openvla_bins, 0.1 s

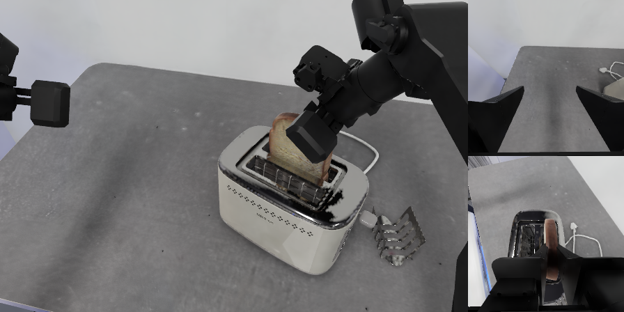R 115 -47 559, -42 31 85, 59 -62 52, 7. L -316 -87 563, 12 -11 99, 99 12 -10, 86. Camera 630, 0 -69 -72

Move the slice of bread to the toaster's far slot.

128 131 131 128 128 128 0 128 128 128 128 128 128 255
